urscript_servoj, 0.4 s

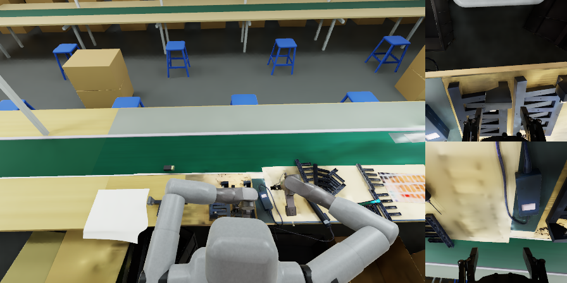R joints 92 65 -108 -104 -51 -38 52, 480 -310 162, 43 -8 -90, 0 100 -9, 70. L joints -93 -6 117 -80 4 -4 -68, 365 -78 92, 15 9 -99, 0 100 9, 60. Camera -96 54 1217, 66 0 -75, -1 -100 -2
servoj([1.6051, 1.1286, -1.8771, -1.8164, -0.8982, -0.6584, 0.9119]) # right
rq_move(2) # right
servoj([-1.6156, -0.1097, 2.0438, -1.3930, 0.0642, -0.0690, -1.1797]) # left
rq_move(37) # left

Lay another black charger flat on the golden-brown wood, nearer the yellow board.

rq_move(0) # right
servoj([-1.7455, 0.1497, 2.0578, -1.5669, 0.2269, -0.4836, -1.0208]) # left
rq_move(39) # left
